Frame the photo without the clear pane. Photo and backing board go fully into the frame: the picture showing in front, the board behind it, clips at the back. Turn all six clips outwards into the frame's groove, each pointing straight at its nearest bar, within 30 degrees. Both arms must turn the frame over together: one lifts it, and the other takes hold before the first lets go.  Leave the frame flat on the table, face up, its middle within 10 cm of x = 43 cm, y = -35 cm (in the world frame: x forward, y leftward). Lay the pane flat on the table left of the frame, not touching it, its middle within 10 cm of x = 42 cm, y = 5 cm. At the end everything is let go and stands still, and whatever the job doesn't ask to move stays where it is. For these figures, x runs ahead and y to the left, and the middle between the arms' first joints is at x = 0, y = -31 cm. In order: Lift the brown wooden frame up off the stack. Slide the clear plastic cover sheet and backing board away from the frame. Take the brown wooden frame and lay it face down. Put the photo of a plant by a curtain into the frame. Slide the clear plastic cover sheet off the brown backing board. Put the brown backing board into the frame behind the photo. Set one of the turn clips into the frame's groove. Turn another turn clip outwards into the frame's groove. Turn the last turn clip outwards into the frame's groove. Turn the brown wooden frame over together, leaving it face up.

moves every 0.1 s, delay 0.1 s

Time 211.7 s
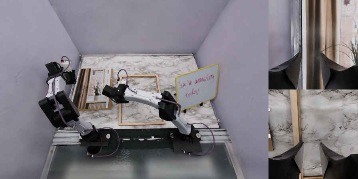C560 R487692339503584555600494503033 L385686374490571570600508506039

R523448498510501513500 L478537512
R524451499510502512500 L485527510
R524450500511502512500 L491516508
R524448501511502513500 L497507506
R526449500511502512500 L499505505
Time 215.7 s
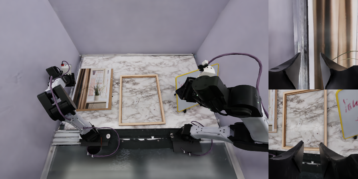C560 R558624319480559578596529503033 L379695376491570571600509504039

R500488504504502505500
R498492503503501503500
R497497503
R497499502
R498500501
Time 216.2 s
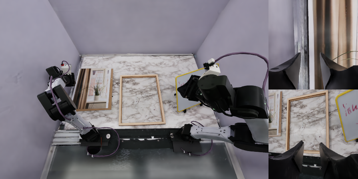C560 R558620320479555581594533502033 L379695376491570571600509504039

R498501500
R499502499
R499502499
R500502499
R500502499
R500502499
R499502499
R499502499
R499502499
hold
L497512499499499500500
L495522498
L494529498
L495532497498499500500
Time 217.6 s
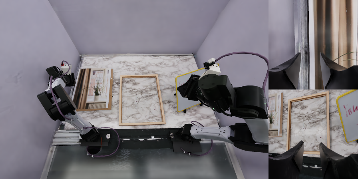C560 R558620321479555581594533503033 L379696377491570571599509504039

L497534494497499500500
L498531493497499500500
L498529493
L498527493
L498524492
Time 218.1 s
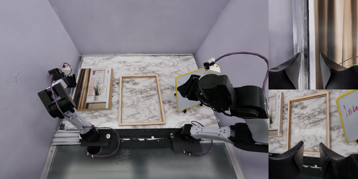C560 R558620321479555581594533503033 L378702378491570571599509504039

L498523492497499500500
L499524491497499500500
L499526491497499500500
L500527490496499499500
L499524490496499499500
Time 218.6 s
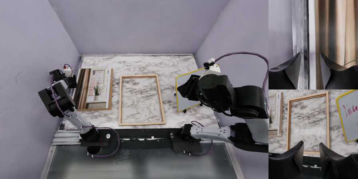C560 R558620321479555581594533502033 L378705378491569572599510504039

L499520490497499500500
L499517490
L500516490
L500516490497499500500
L500516490497499500500
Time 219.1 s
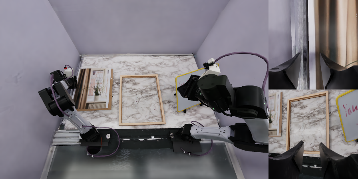C560 R558621321479555581595532502033 L378706378491569571599510504039

L500514491497499499500
L499510494
L499505498
L499503499
L500503499
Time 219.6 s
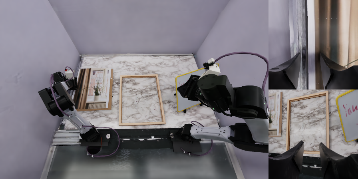C560 R558621321479555581595532502033 L378709376490571570599509504039

L500503498
L500502498
L500502498
L500502498
L500502498
L500502498
L500502498
L500502499
L500502499499500500460
L500502499499500500460
L500502499499500500473
L502501499499500499492
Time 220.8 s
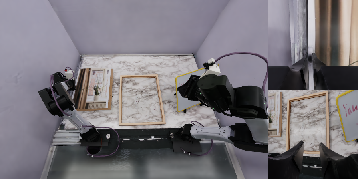C560 R558621321479555581595533502033 L377710376490571570599510504008

L502501499499500499492
L502501499499500499492
L502501499
L502500499
L502500499
L502500499
L502500499
L502500499
L502500499
L502500499
L502500499
hold
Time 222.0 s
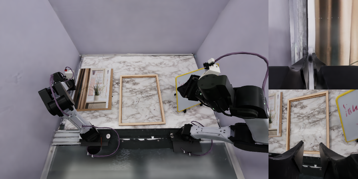C560 R558621321479555581595533502033 L377710376490571570599510504008

hold
hold
L504488500
L507475500
L511463499
L512451500
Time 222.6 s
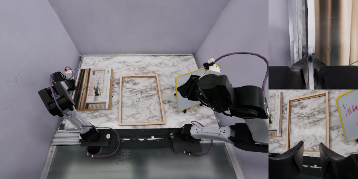C560 R558621321479555581595533502033 L378710375491573567600508504008

L515441505504500503492
L515432512508500505492
L517428515510500505492
L519429514511500505492
L520431512511499504492
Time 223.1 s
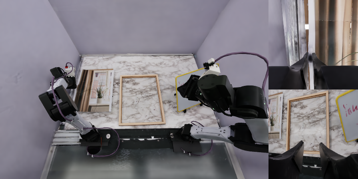C560 R558621321479555581595533502033 L386698371493578563600506503008

L521432511510499504492
L522432511510499504492
L522432511510499504492
L522433509510499504492
L523434508510499503492
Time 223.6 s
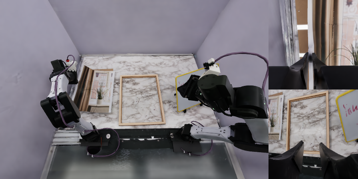C560 R558621321479555581595533502033 L396682371493578563600507503008

L524434507510499503492
L525434507511498503492
L527436505511498503492
L529438503511498503492
L532441501511498502492
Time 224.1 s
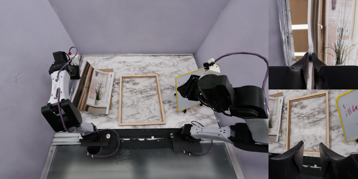C560 R558621321479555581595533502033 L407665370492578562600508502008

L534444499511498502492
L536449497511498501492
L537452496511497501492
L538454496512497500492
L539454496512496500492
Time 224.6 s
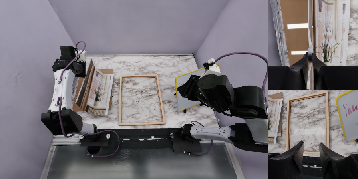C560 R558621321479555581595533502033 L423656366493579561600509500009

L536456497513496499492
L531458498513495499492
L524461500513495499492
L515466503513495499492
L512467505513496499492
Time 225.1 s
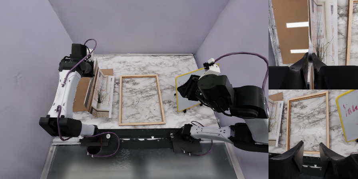C560 R558621321479555581595533502033 L435650362493579561600510500009

L511468506514496498492
L513467507514497498492
L513467508515498498492
L511467508515498498492
L510468509514498498492
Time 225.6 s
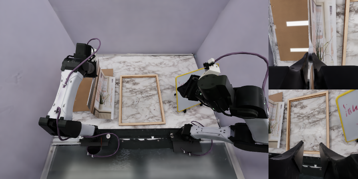C560 R558621321479555581595533502033 L439649360491580560599510501009

L510468509514498497492
L511468509515498497492
L509471510514498497492
L506473511514498498492
L504473511514498497492
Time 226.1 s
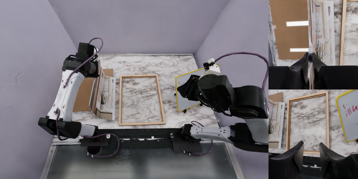C560 R558621321479555581595533502033 L442647358491579560599510502009

L503473512514499497492
L503473513514499497492
L503473513514499497492
L503474512514499498492
L503479511512500498492
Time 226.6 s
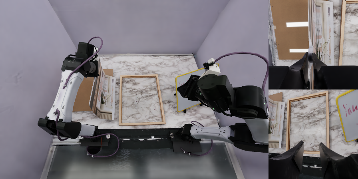C560 R558621321479555581595533502033 L442645359491578562599510503009

L503486511509500499492
L502493510505500499492
L501499508
L501501505
L500503503
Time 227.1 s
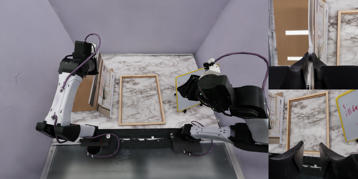C560 R558621321479555581595533502033 L442639361492571570600507504009

L500504502
L500505501
L500505501
L500503500
L500502499
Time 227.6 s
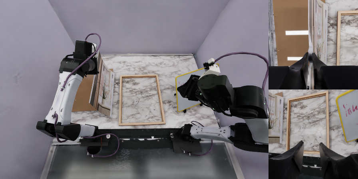C560 R558621321479555581595533502033 L442640362492571569600508504009

hold
hold
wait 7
L513497493
L527493488500500499492
L526493489
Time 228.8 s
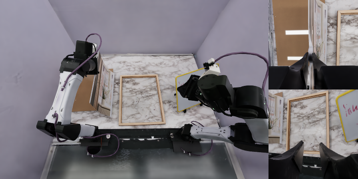C560 R558621321479555581595533502033 L444640361492572569600508503009

L528493486500498497492
L526497483500496497492
L522499484499496498492
L529500482500497497492
L528499482500495496492
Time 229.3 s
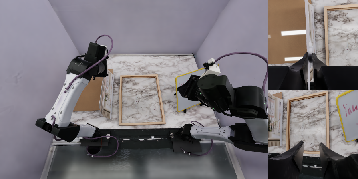C560 R558621321479555581595533502033 L459638355498572569600504499009

L523498484501495497492
L528500488501495494492
L530502493501494492492
L525503496500494492492
L532506499500496490492
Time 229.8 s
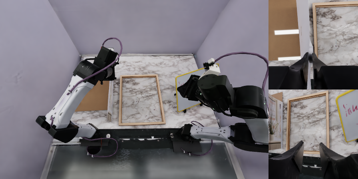C560 R558621321479555581595533502033 L472639350502572569600496500009

L534507503501495488492
L531506504502496489492
L536512505501497489492
L537520507501497490492
L532522507500497492492
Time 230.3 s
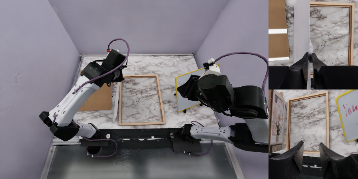C560 R558621321479555581595533502033 L483640350510571570599484502009

L534527507500498493492
L534527508501497492492
L529524506502497493492
L528530506502497493492
L526534507502497493492
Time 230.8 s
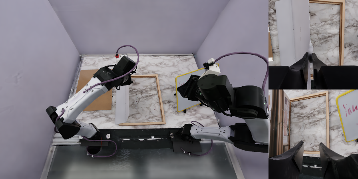C560 R558621321479555581595533502033 L495649350516571569597476503009

L521530507502497494492
L523532507502498494492
L525532508503498493492
L522530506503498495492
L524534506502498496492
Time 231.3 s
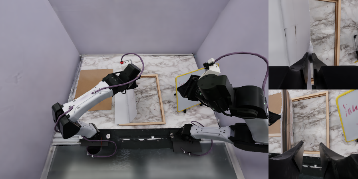C560 R558621321479555581595533502033 L502660350519570569595470503009

L525535506502498497492
L520533505
L521537505
L522537505502498500492
L519531505503498500492
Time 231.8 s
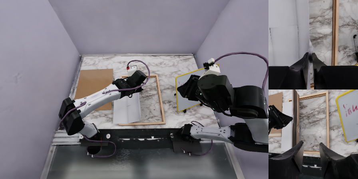C560 R558621321479555581595533502034 L512672351522569569594467503009

L521534505502498501492
L524533505502497500492
L521528505502497500492
L525528504502497500492
L529524504503498500492
